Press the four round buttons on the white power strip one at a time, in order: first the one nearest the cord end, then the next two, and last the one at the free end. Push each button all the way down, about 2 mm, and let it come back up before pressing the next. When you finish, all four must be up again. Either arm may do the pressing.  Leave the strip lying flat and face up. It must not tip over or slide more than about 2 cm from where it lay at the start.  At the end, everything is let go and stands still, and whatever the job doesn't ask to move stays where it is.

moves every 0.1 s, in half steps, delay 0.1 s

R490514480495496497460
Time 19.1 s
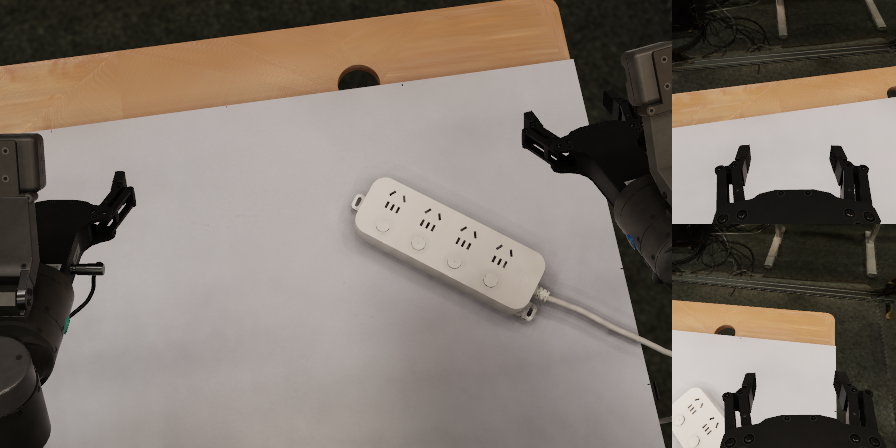C574 R552711342476558578596502528072e593703221 L440711325500558582600501499073e438704198

R480530457489494496460
R475540446485492493460
R475544444485490493460
R475544446485490493470e522490484
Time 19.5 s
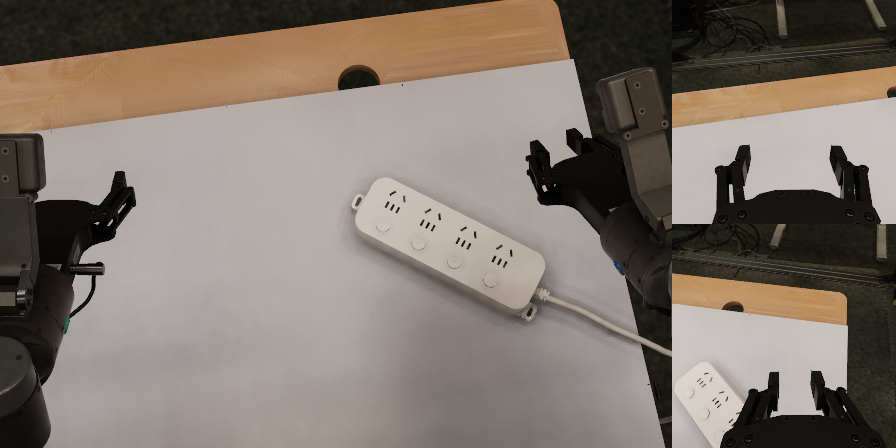C574 R549718334475565572595501532021e594703218 L440711325500558582600501499073e438704198

R476548446485490493487e523490486
R476550448485490493500
R476552448483490492500
R477552452483492492500
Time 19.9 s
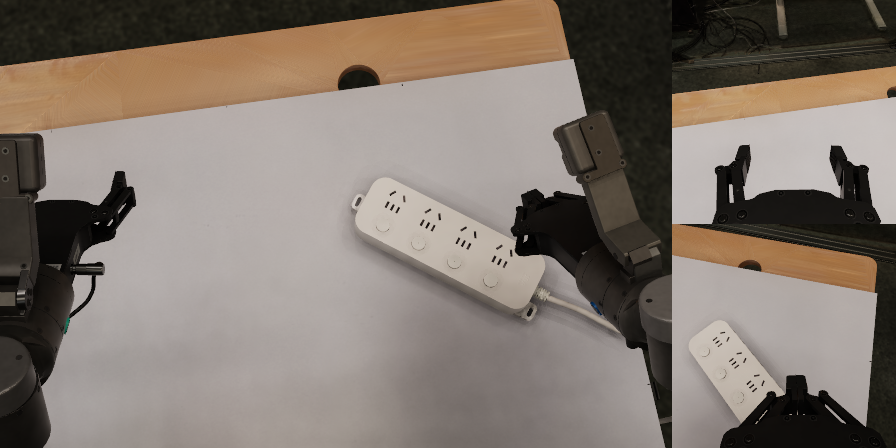C574 R544726324474572564593500538000e597702215 L440711325500558582600501499073e438704198

R482552459487492493500
R487546467489492494500
R489538473491494494500
R492524482493496496500
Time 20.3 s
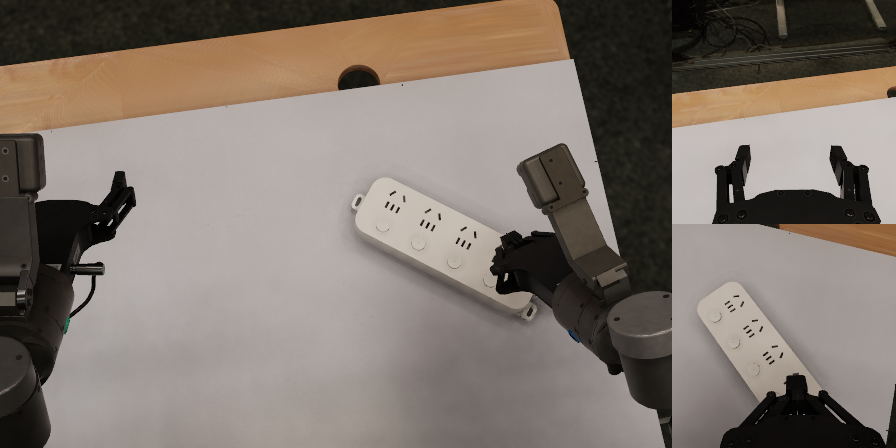C574 R540736316474580555590500543000e600700215 L440711325500558582600501499073e438704198

R495522487495496497500e518492510
R498520491496496497500
R498520491496498497500
R495516493496498499500
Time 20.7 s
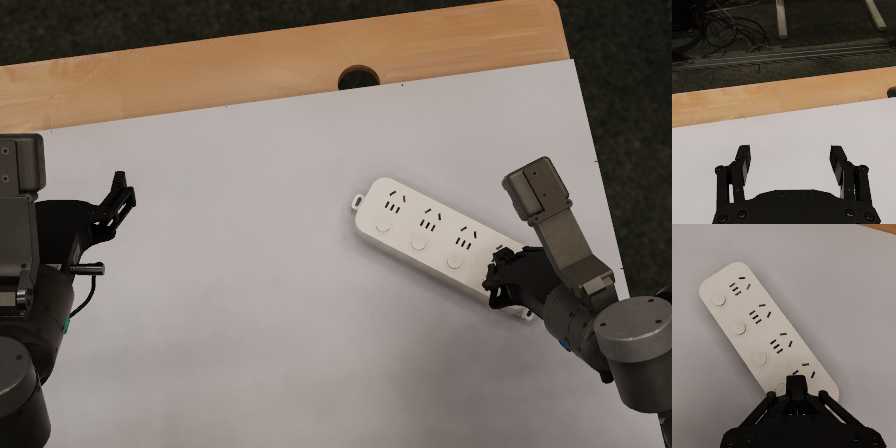C574 R539740313474582551589500545000e602699216 L440711325500558582600501499073e438704198

R495514493496498499500e519492516
R497514493e525488519
R501514496497498495500
R497512493
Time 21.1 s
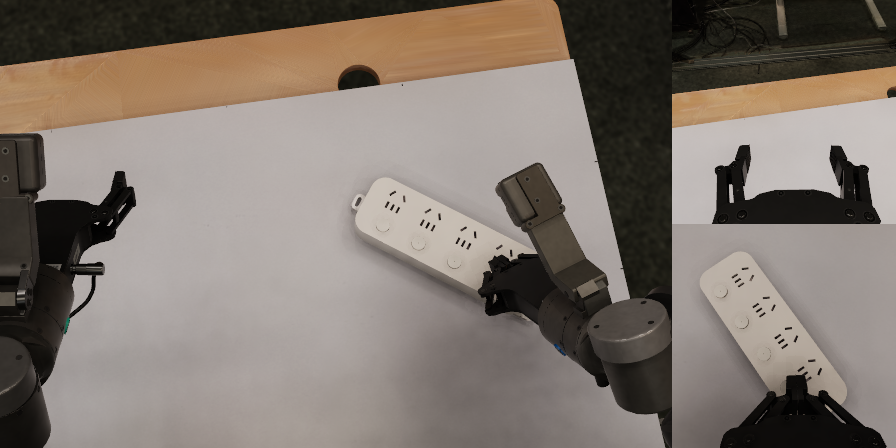C574 R539743312474583549589500546000e605698218 L440711325500558582600501499073e438704198

R496506499e512494513
Re514492509
hold
hold
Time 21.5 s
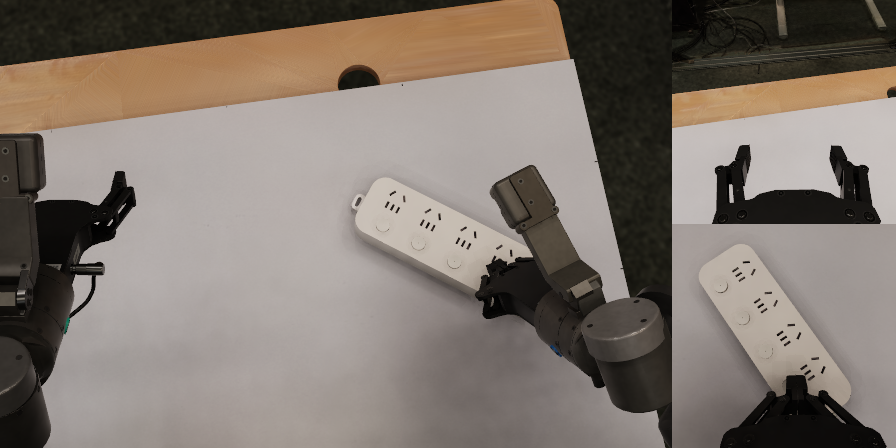C574 R538745311475584548588500547000e607697220 L440711325500558582600501499073e438704198

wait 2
R498502500
R495504497
R493506496e518490512
R495508497e523486517
R500510498
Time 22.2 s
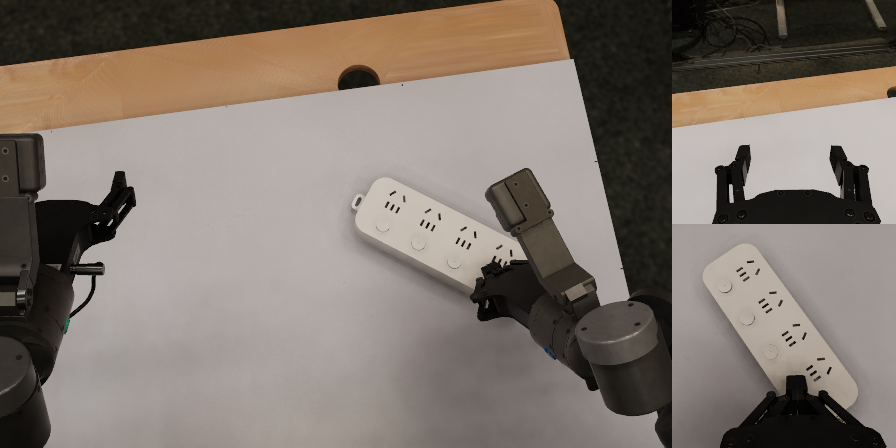C574 R537745311475584548588500547000e608696221 L440711325500558582600501499073e438704198

R498512498
R501514496
R503514495e527482516
R504514493e531478517
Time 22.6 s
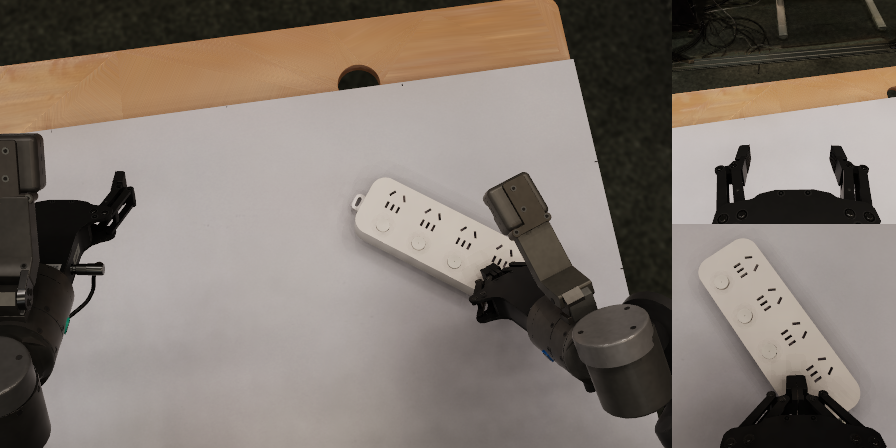C574 R537747310475584548588500547000e610695222 L440711325500558582600501499073e438704198

R506516491
R504518489
R500500500500500500500
hold
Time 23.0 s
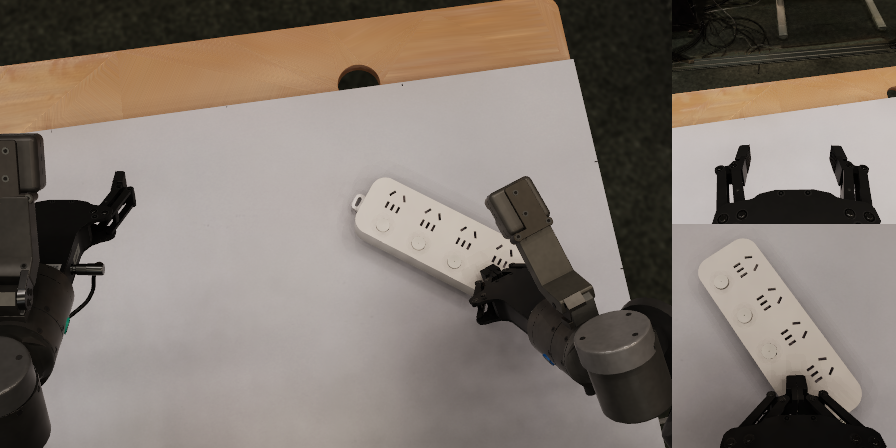C574 R537748310474583549588500547000e614692224 L440711325500558582600501499073e438704198

hold
hold
R498490502
R497478504
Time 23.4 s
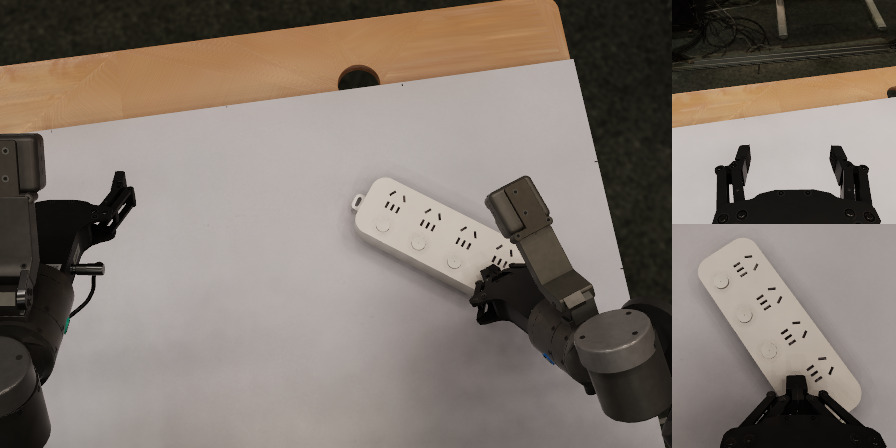C574 R537748310475584549588500547000e613693225 L440711325500558582600501499073e438704198

R481476512
R470484518e491504533
R468490516e496500538
R479494514
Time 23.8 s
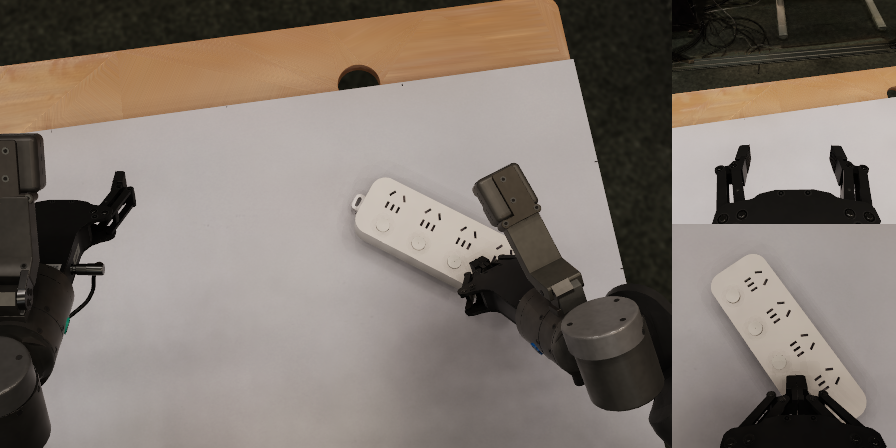C574 R534745312474584548589500546000e611694228 L440711325500558582600501499073e438704198

R481496510
R486498507
R489500506e509490524
R487504505e513488527
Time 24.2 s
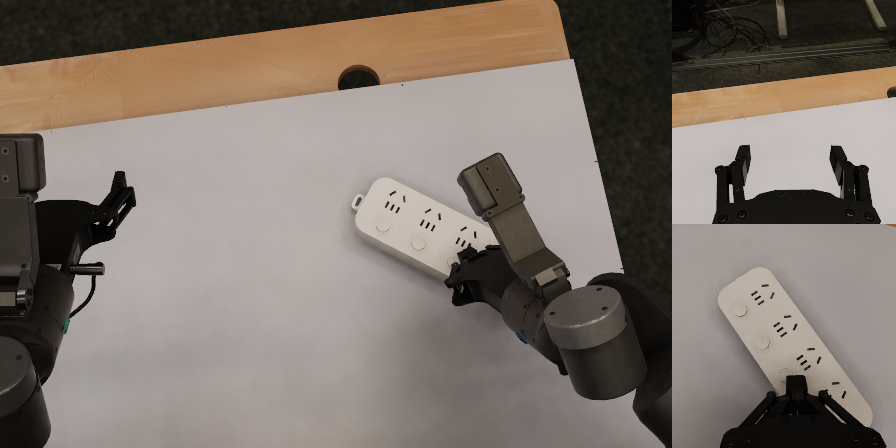C574 R530744314474584548589500546000e609695232 L440711325500558582600501499073e438704198

R490506508
R487508505
R489504504
R496500501e508492512
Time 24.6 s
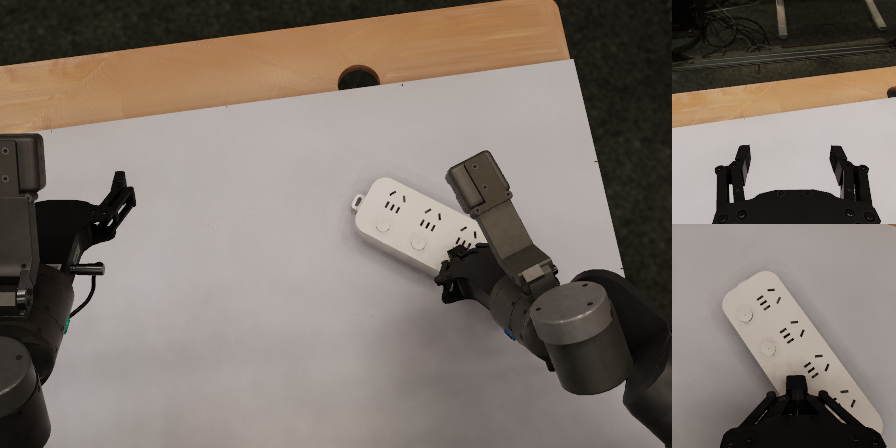C574 R529745315475584548588500547000e610694235 L440711325500558582600501499073e438704198

Re512490511
hold
hold
hold
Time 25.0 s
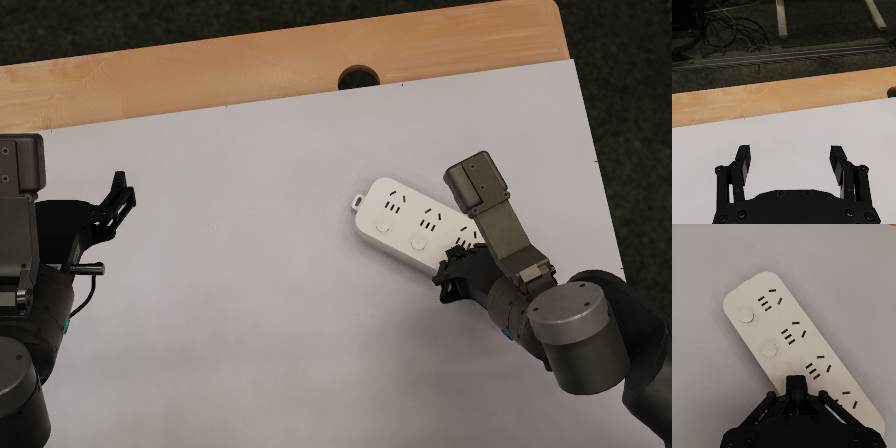C574 R528746315475584548588500547000e610693237 L440711325500558582600501499073e438704198

hold
R498508502
R496520501
R501526494
R504524489
R498500502e505492517
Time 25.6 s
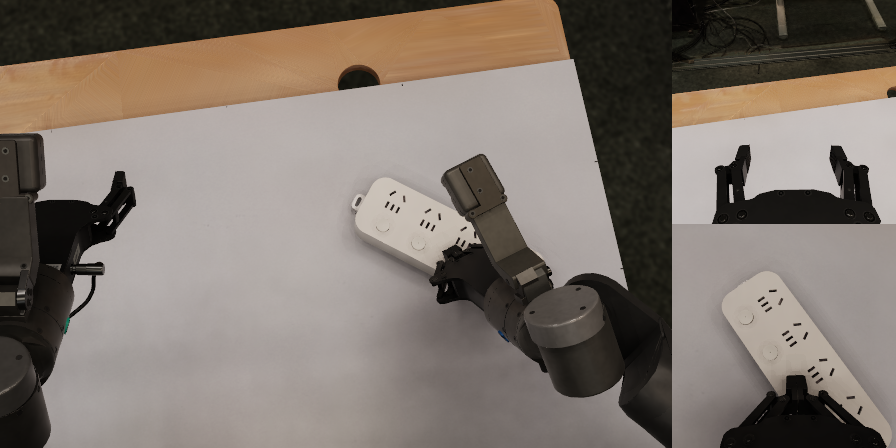C574 R528748316474583549589500546000e610693237 L440711325500558582600501499073e438704198

R491480514e493496531
R468474524
R449476528
R453496519
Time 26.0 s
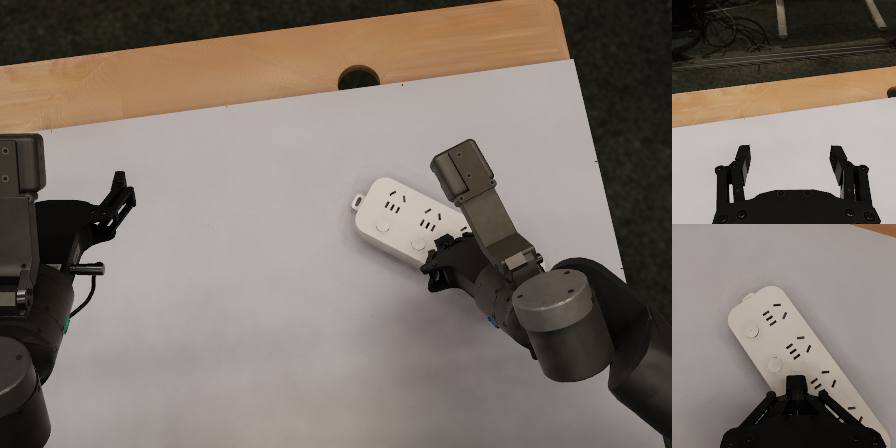C574 R525745318475584549589499546000e609693241 L440711325500558582600501499073e438704198

R469512512e481500531
R487524503e499492522
R498524500
R506524493
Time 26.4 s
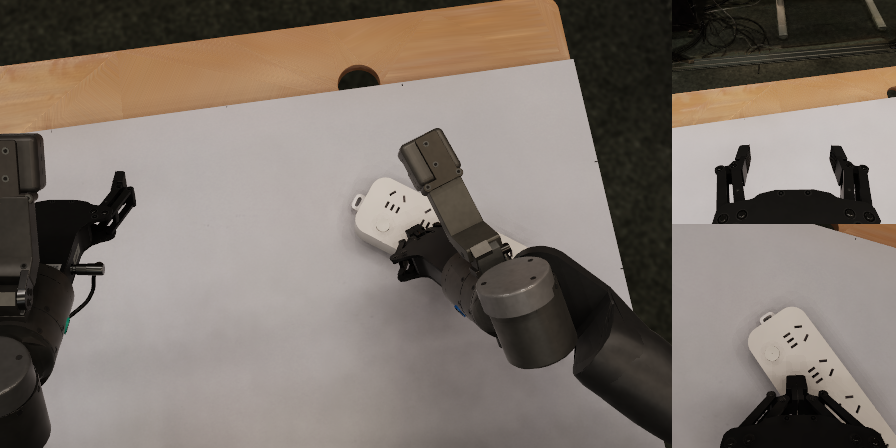C574 R518746320474583549589500547000e603695246 L440711325500558582600501499073e438704198

R506522489
R500500502
R493480515
R468474526e470500537
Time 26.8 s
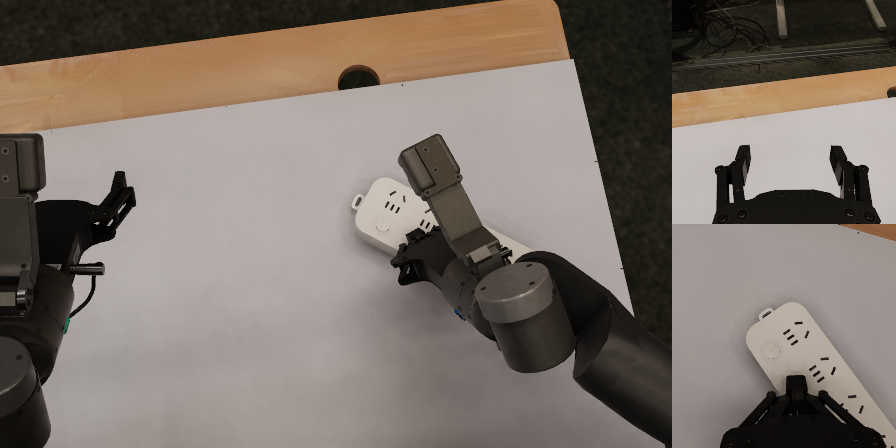C574 R518748320474583549588500547000e604694246 L440711325500558582600501499073e438704198

R449474530e456502546
R453494519
R469512512
R489524504
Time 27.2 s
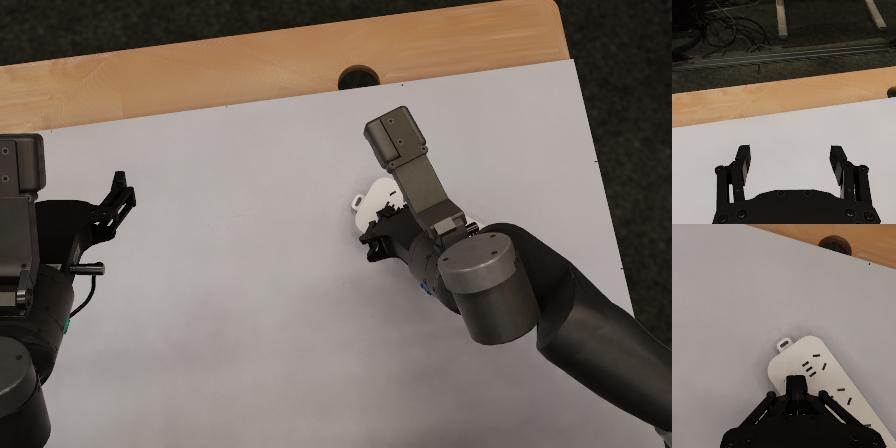C574 R510744325474583549588500547000e597695253 L440711325500558582600501499073e438704198

R496524499
R504524493
R507524487e514492503
R500500502e503492515
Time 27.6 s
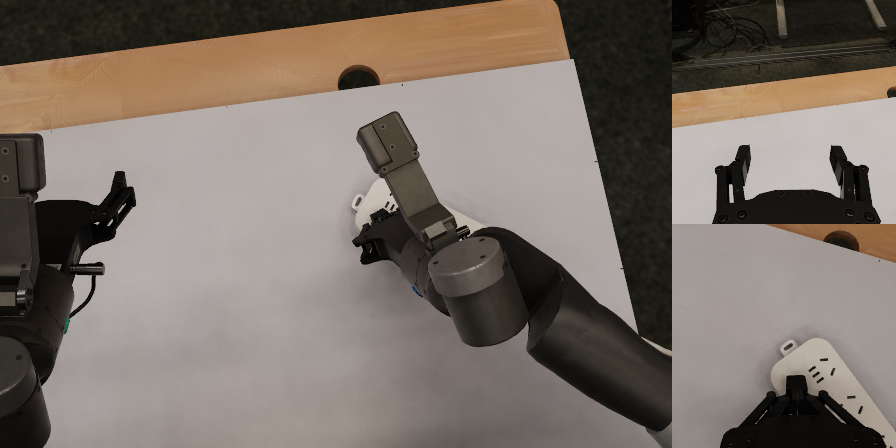C574 R509747325474583549588500547000e596695253 L440711325500558582600501499073e438704198

R492478517
R493468515
R499466506
R500482498
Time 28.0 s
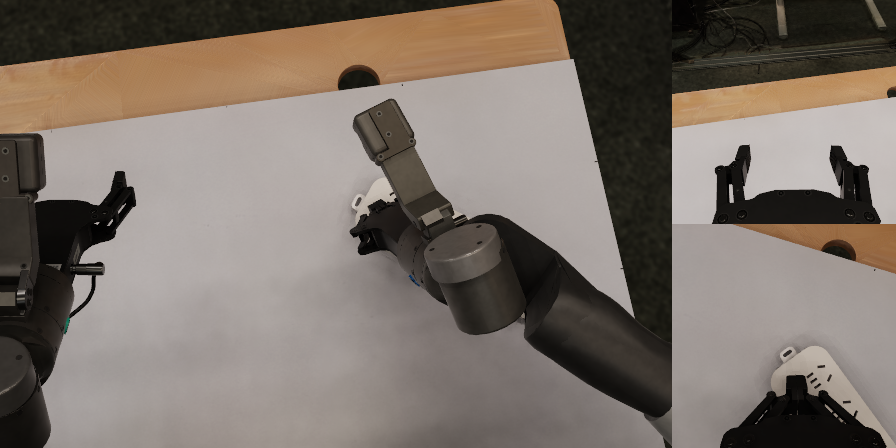C574 R508744327475584549588500547000e595694256 L440711325500558582600501499073e438704198

R500494498
hold
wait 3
R500480498502500500540
R500460498505500503540
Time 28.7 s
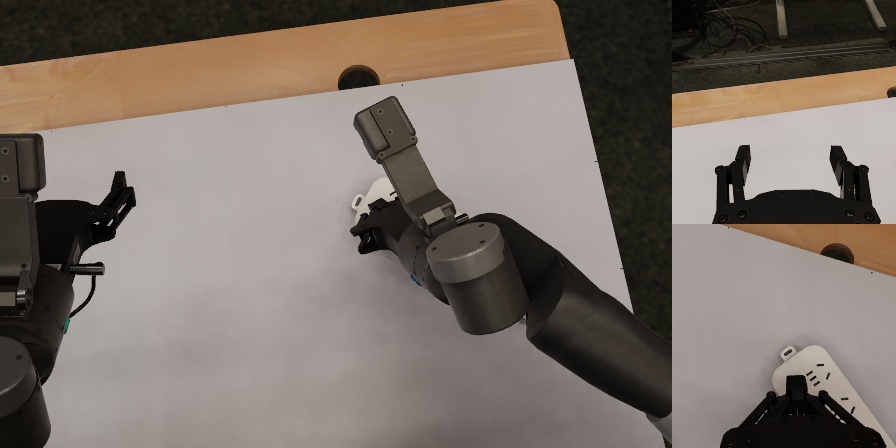C574 R508742326475583549588500547004e596694255 L440711325500558582600501499073e438704198

R501436494511500506540
R506424489513500507540
R508418481514498509531e535488491
R511420476514498509518e537486489
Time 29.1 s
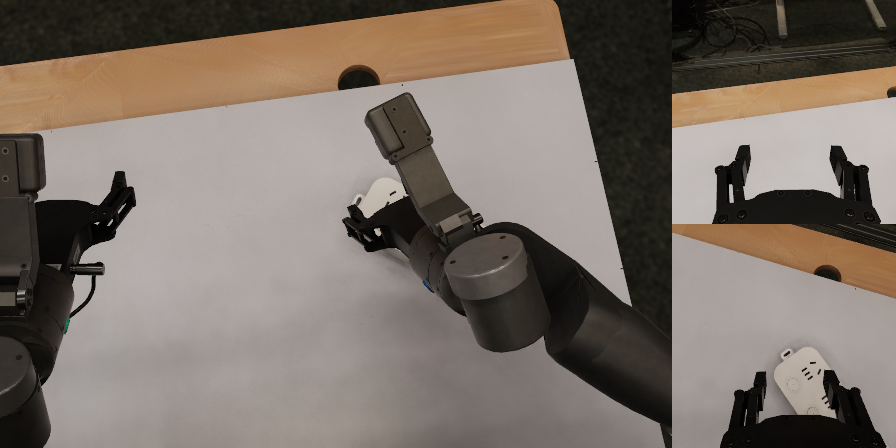C574 R509731325472580554589500546053e598694254 L440711325500558582600501499073e438704198

R511436476513500507506
R508448479509500506500
R504472489
R502490498
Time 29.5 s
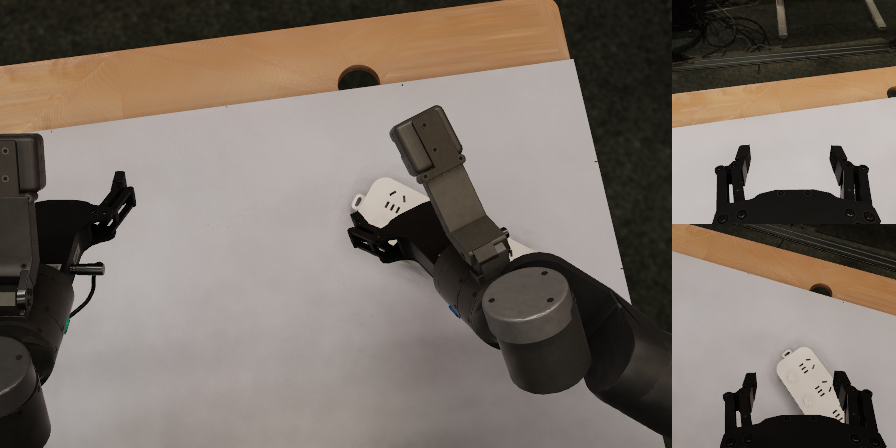C574 R511717321468573560588500547071e604692252 L440711325500558582600501499073e438704198

hold
hold
hold
hold
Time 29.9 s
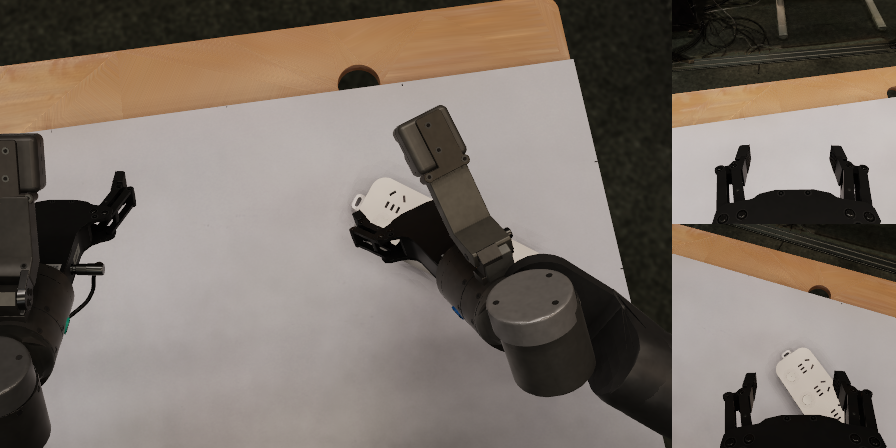C574 R512717321468573561588500547071e604692252 L440711325500558582600501499073e438704198

hold
hold
hold
hold
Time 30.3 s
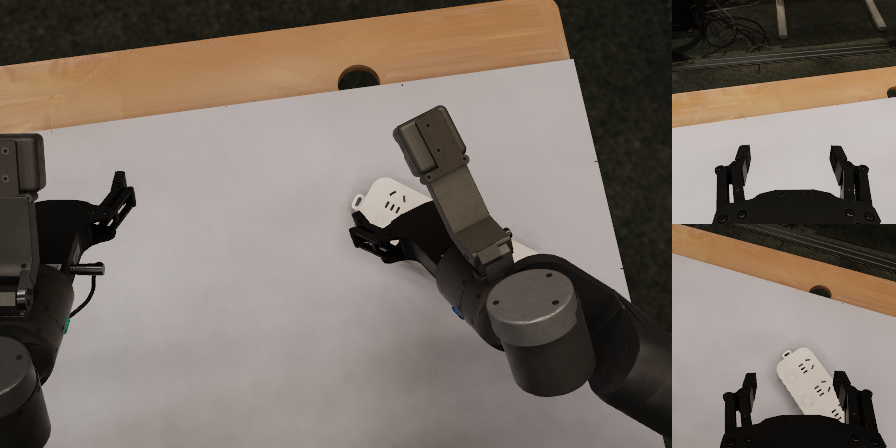C574 R512717321468573561588500547071e604692252 L440711325500558582600501499073e438704198

hold
hold
hold
hold
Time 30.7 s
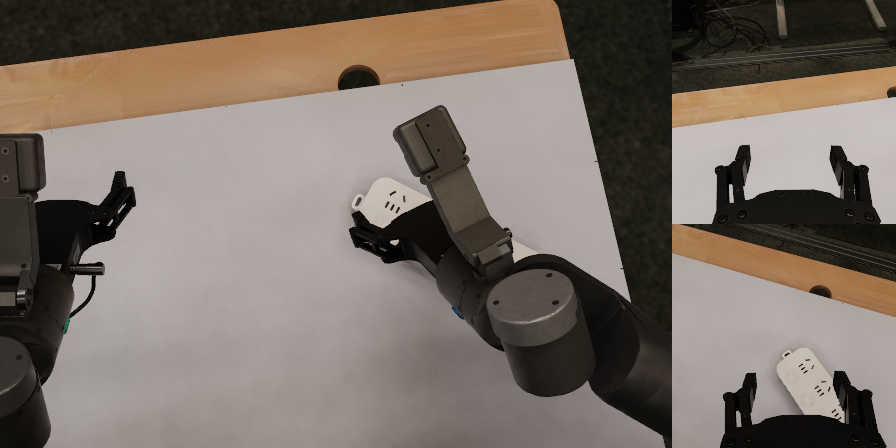C574 R512717321468573561588500547071e604692252 L440711325500558582600501499073e438704198

done
